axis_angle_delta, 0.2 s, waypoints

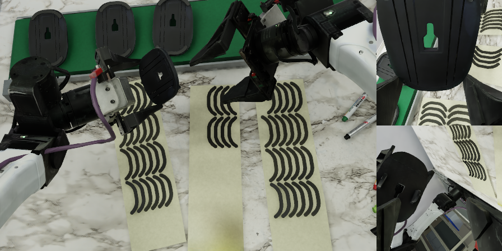R 369 32 182, 4 81 -59, -37 -53 -76, 87. L 362 151 166, 47 -86 -19, -85 -38 -37, 80. Camera 4 0 852, 38 10 -92, 4 -99 -9

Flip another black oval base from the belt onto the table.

right position: -3.8 1.5 -1.8; rotation: -0.18 -0.85 0.50 32.4; gripper: 8.7
left position: -2.7 3.0 -1.4; rotation: 0.22 0.89 0.40 23.5; gripper: 6.1
